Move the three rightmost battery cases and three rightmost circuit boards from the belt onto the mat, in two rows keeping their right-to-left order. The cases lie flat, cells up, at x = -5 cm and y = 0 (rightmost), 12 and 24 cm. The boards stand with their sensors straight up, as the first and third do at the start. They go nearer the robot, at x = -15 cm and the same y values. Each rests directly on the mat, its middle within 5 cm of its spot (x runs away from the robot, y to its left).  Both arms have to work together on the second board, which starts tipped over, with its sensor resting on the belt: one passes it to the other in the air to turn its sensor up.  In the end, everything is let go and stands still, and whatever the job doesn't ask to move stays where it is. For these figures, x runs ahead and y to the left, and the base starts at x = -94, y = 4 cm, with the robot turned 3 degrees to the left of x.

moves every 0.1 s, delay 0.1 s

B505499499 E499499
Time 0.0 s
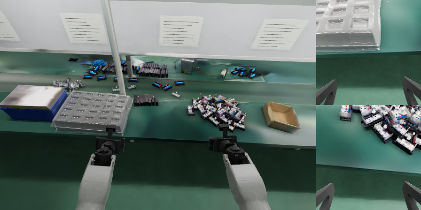C546 R583684364507562578599488501089e577654214 L441686362490563577599516500089e451654212 E500547

B510498499
B515498499
B518497499
B520496499
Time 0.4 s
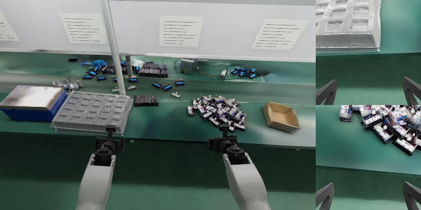C546 R582689365507562578599488501089e575659214 L440691364490563577599516500089e449659213 E500547

B520496499
B520496499
B520496499
B520496499
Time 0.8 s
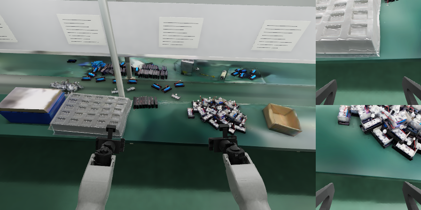C547 R582684360506562578599488502089e576654209 L439686357489563577599516501089e450654206 E500547

B521495499
B521495498
B521495498
B521496499
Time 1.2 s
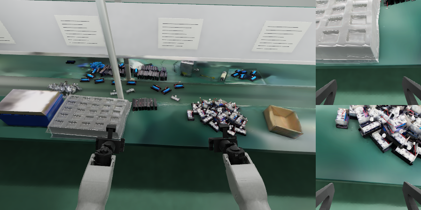C547 R584683364506562578599488502089e579653213 L442685361489563577599516501089e453653210 E500547

B520496499
B520496499
B520496499
B520495499
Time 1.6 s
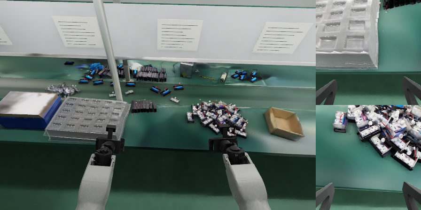C548 R585687362507562578599488501089e579658212 L443689361490563577599516500089e453657210 E500547

B520495499
B520495499
B520496498
B520496498
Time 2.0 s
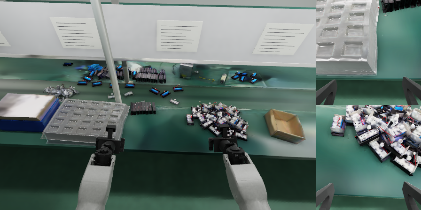C546 R588685363507562578599488501089e582655212 L446687361489563577599516500089e456655210 E500547

B521496499
B521496499
B521495499
B521495499
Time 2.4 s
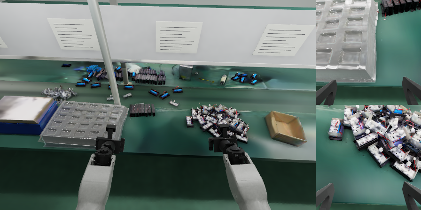C546 R583684365507562578599488501089e577654214 L441686363490563577599516500089e451654212 E500547

B520495499
B520496499
B520496498
B520496499
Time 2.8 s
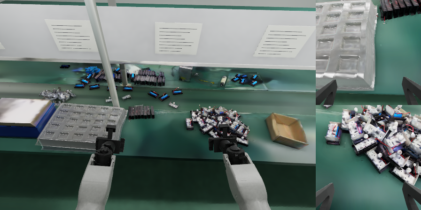C547 R586683369506562578599488502089e580653218 L444685366489563577599516501089e454653216 E500547

B520496499
B521496499
B521496499
B521495498
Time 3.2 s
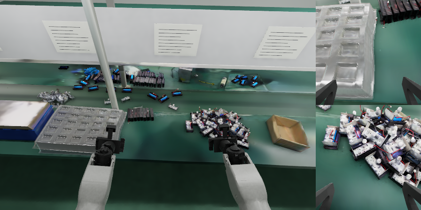C547 R585686369507562578599488501089e577656219 L443687369490563577599516499089e451655218 E500547

B521495498
B520495499
B520496499
B520496499
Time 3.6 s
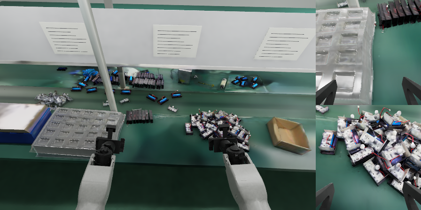C546 R582682364508562578599488500089e574652214 L439683364490563577599516499089e447652213 E500547

B520496499
B520496499
B520495499
B520495498
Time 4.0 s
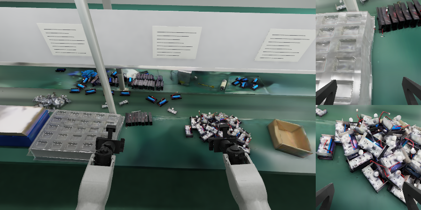C547 R584686364506562578599488503089e579656213 L442688360489563577599516501089e453656210 E500547

B521495498
B521496499
B521496499
B521496499
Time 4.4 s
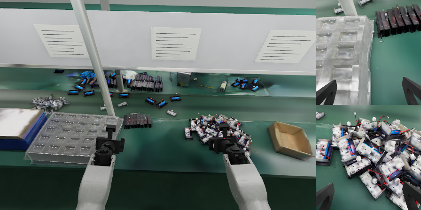C546 R585681365507562578599488501089e578651214 L442683364490563577599516500089e452651213 E500547

B520496499
B520496499
B520496499
B520495499
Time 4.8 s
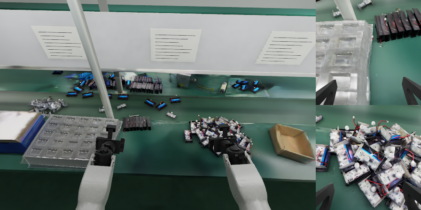C546 R583680365507562578599488501089e576650214 L441682364490563577599516500089e450650214 E500547

B520495498
B520495498
B521496499
B521496499
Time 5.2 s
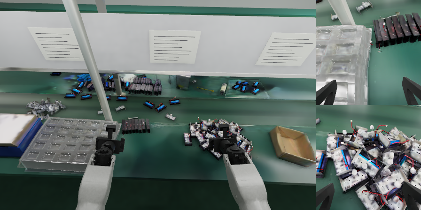C546 R585684366506562578599488502089e580654215 L443685363489563577599516501089e454654212 E500547

B521496499
B521496499
B520496499
B520496499
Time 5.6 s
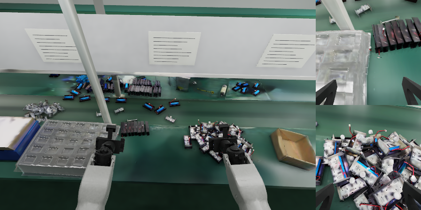C547 R579685361507562578599488501089e573655210 L437687359489563577599516500089e447655208 E500547

B520495499
B520495499
B520495499
B521496498
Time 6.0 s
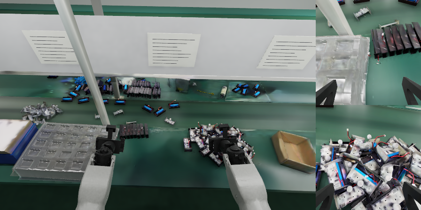C546 R582681368506562578599488502089e577651217 L440682366489563577599516501089e450651215 E500547

B521496498
B521496498
B520496499
B520496499
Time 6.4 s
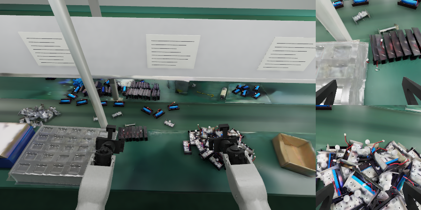C546 R586684369507562578599488501089e579654218 L443686368490563577599516500089e453654217 E500547

B520496499
B520495499
B520495499
B521495498
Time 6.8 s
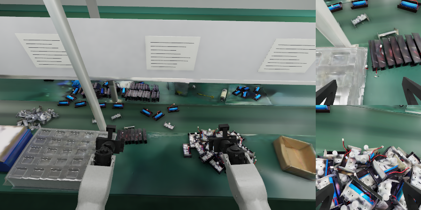C547 R583683363507562578599488501089e576653212 L441685361490563577599516500089e450653211 E500547

B521496499
B521496499
B521496499
B520496499
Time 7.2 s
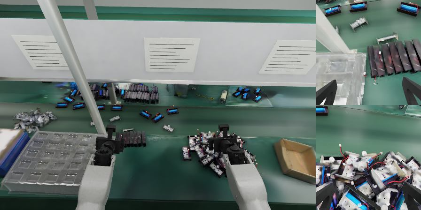C547 R580683362507562578599488501089e572653211 L437685361490563577599516500089e446653210 E500547

B520496499
B520496499
B520495498
B520495498
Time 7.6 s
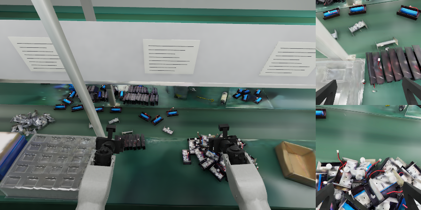C546 R581682367507562578599488501089e575652216 L439683366490563577599516500089e448652215 E500547

B520495499
B521496499
B521496499
B521496499
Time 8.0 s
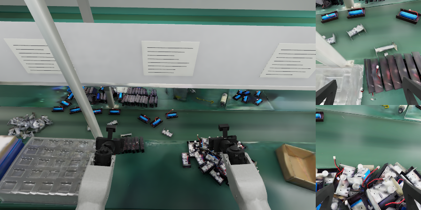C547 R585684363507562578599488501089e578654212 L442686361490563577599516500089e452654211 E500547

B521496499
B520496499
B520495499
B520495498
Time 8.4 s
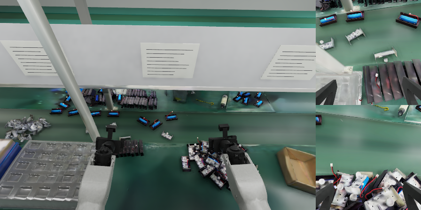C546 R586684364507562578599488501089e579654213 L443685362490563577599516500089e453654211 E500547

B520495498
B521496499
B521496499
B516497499
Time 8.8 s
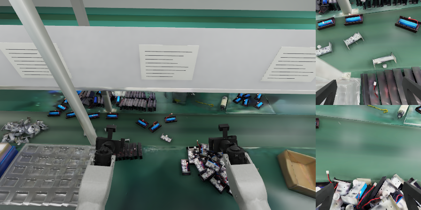C547 R585688362507562578599488501089e579658210 L443690359489563577599516500089e453658208 E500547

B511497499
B506498499
hold
hold
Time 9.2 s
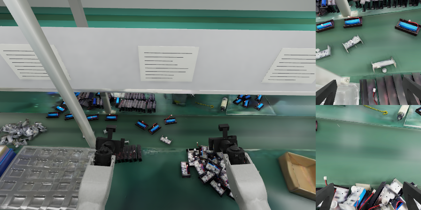C547 R583685363507562578599488501089e576655212 L440687360490563577599516500089e450655210 E500550

E500568
E500568
E500529
hold
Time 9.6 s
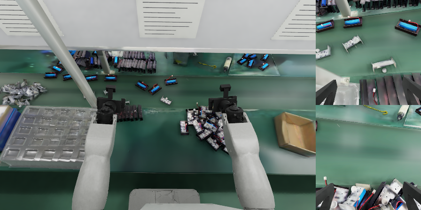C561 R584681360508562578599488500089e576651209 L442683359491563577599516499089e450651209 E500561

hold
B506497500
B511495499
B515494499
B518493499
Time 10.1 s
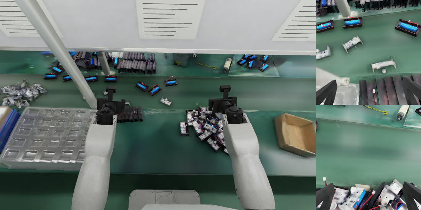C561 R584681361508562578599488500089e576651210 L442683360491563577599516499089e450651210 E500560

B519493499
B520492499
B520492499
B520492499
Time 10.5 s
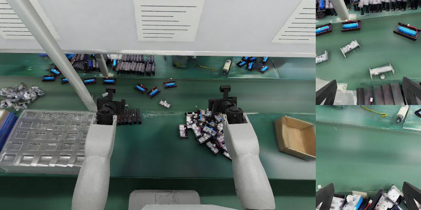C561 R588677365507562578599488501089e581647214 L446678364490563577599516500089e455646213 E500560

B520492499
B520493499
B519493499
B519493499
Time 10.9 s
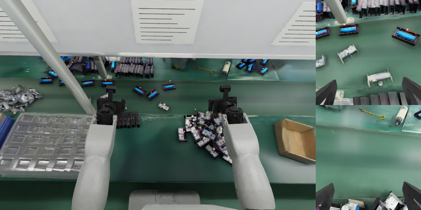C560 R584685366507562578599488501089e577655215 L442687364490563577599516500089e451655213 E500560

B519493499
B520492499
B520492499
B520492499
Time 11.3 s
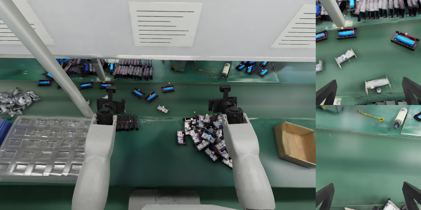C560 R584681364508562578599488500089e575651213 L442683364491563577599516499089e449651213 E500560

B520492499
B520493499
B519493499
B519493499
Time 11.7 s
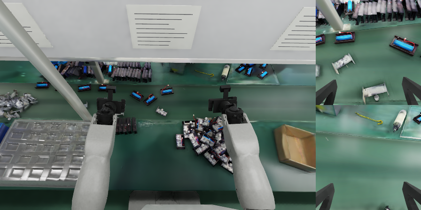C560 R583680363507562578599488501089e576650212 L441682362490563577599516500089e450650211 E500560

B519493499
B520492498
B520492499
B520492499
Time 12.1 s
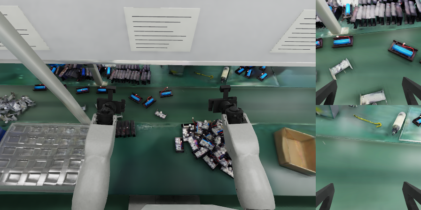C561 R587680365507562578599488501089e581650215 L445682363490563577599516500089e455650213 E500560

B520492499
B520493499
B519493499
B519493499
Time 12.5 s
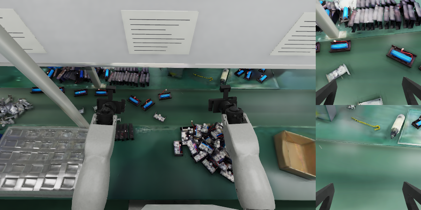C560 R584680364507562578599488501089e577650213 L442682363490563577599516500089e451650212 E500560

B519493499
B515494499
B510496499
B506497499
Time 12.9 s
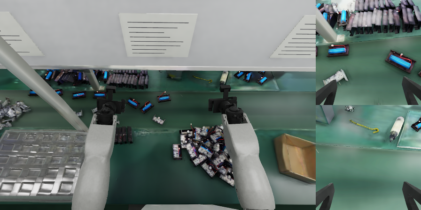C561 R584680362507562578599488501089e577650211 L442681361490563577599516500089e451650210 E500560

hold
hold
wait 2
R494502502 L497502501
R489503504 L495504501500499500500
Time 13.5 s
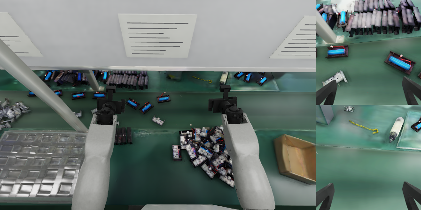C561 R584680362507562578599487501089e576650211 L442681360490563577599516500089e451650210 E500560

R474507509 L488508503500497499500
R462509515 L482513504499495498500
R446512521 L475518506499491497500
R439514524500499502500 L473519509499488496500
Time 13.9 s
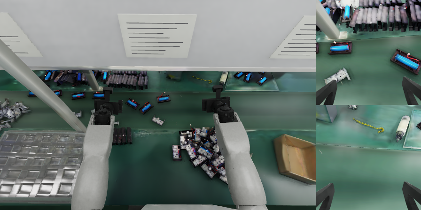C561 R572685365508563577599486501089e570650215 L434687361486564575599515506089e453650212 E500560

R437517525498497503500 L471523511499485494500
R437517525498495504500 L470525511499484493500
R441518526497494504500e487494534 L470525512499483493500
R443521525496494504500e491493536 L471525512499483494500
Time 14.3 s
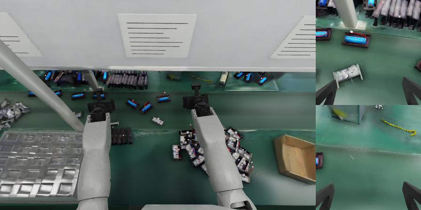C561 R547694374501566575599491507089e560648226 L420697363474567569596508528089e459649220 E500560

R444524525496493504500 L474524512499485494500
R449525526497494504500 L477522512499487494500e500495528
R452526523497494504500 L479520510500490496500e493496523
R450523521497494504500e487485539 L479518508500493498500
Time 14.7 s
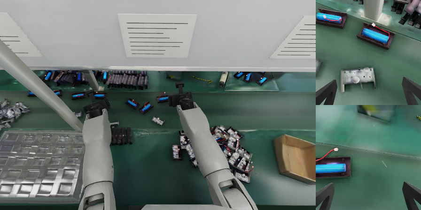C561 R528706382491571570599496516089e555644240 L411706367467570563589501546089e462648231 E500560

R461519518498496502500e491486535 L482515505500495499500
R476516518 L487514504500497499500
R491512514 L494509504
R493509509 L497507502
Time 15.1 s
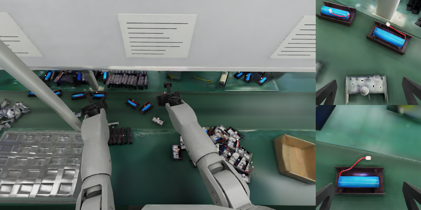C561 R515713387487572568598499520089e551640250 L405712368464571561587501550089e460647235 E500560

R498504504e505497509 L499503501
R498501502e506499505 Le494500500
Le494500499
R504498504 L498499501
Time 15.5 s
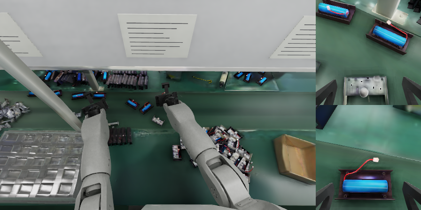C561 R513715387486572568598500521089e551639253 L406713369465571562587500550089e459647236 E500560

R503498503 L497499500
R503499502
R502500501
hold
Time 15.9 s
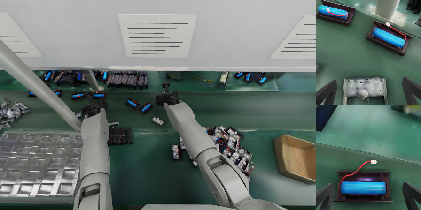C561 R514714388486572568598499520089e551639253 L405713369465571562587500550089e458647236 E500560

hold
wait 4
R497503500 L500506498
R495506500500501501500 L499511495
R493510502 L499518495
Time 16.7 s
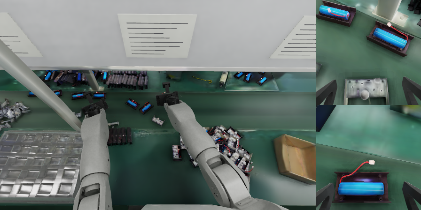C561 R515716388487572569598499520089e551638254 L405714368464570561586500550089e458647236 E500560

R492513503 L499522496
R491510504e499493514 L500519498
R493512499e502494512 L501513500
R498508498 L501503503
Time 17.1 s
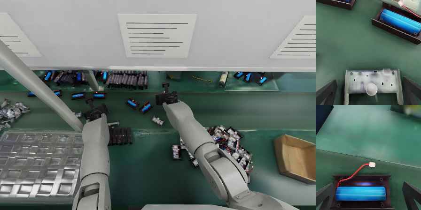C561 R510718391486571569598500520089e550636258 L404723365464571560586501551089e457647236 E500560

R504505499 L501498505
R504502499 L501497503
L501498502
R500501499 L502499502
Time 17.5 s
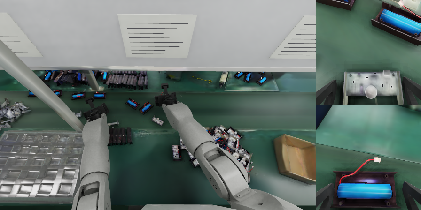C561 R512720390487571569598500520089e550636259 L404723366464571561586500550089e457647237 E500560

R500502498 L502499502
L501499501
L501499501
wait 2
R500500500499501500460 L500500501500500500460
R500500500499501500460 L500500501500500500460
R499500500500500500460 L500499501500500500460
R498500499500500500460 L500499500500500500460
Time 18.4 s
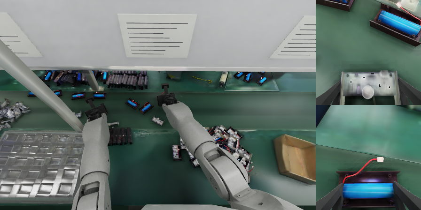C561 R512720390487571569598500519062e550636259 L404722367464571561586500550070e457646237 E500560

R498500499500500500460 L500501499500500500460
R498500500500500500460 L500501499500500500460
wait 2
R501497499 L500494500
R501493498 L500487500
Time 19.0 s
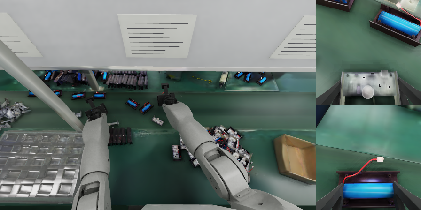C561 R512720390487572569598500519062e551636258 L404722367464571561586500550070e457647236 E500560

R499484495500498500490 L502470498
R498478492500497500490 L504460495
R497476482500494500490 L516457484
R492477471500491500490e531517472 L525460475
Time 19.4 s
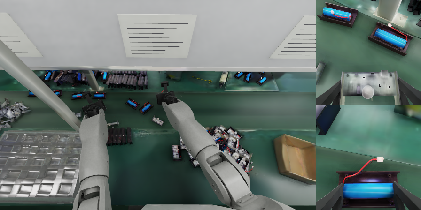C561 R511711388485572568598500522062e555640252 L405706366464570562587501550070e460648230 E500560

R487483459500487500490e536517468 L536471464499502499490e515507453
R488490454500485499490 L542482459499503499490e511506447
R491494453500484499490 L542492455499505500490
R488496453500483499490 L535496453499505501490
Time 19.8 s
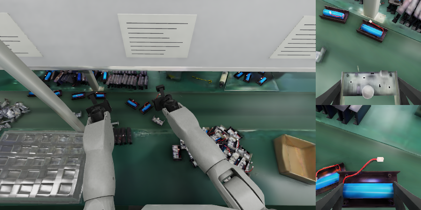C561 R503705371471571564591500542062e566645241 L421695354468570564589499546070e464650214 E500560

R486497453500482499490 L538499454499508500490
R486497454500481499490 L541500457499510500490e490497446
R489497454500480500490 L537501456499511500490e480494446
R493498455500480499490 L529502454499511501490
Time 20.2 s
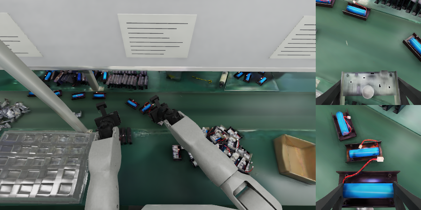C561 R494703351454572553576501565062e580646234 L440694338478571567594498533070e464649194 E500560

R498499455501480499490 L519502453499511502490
R499500455501480499490 L523504452499513501490
R501500454501480500490 L522506452499514500490
R502500454501480500490 L514507450499512501490
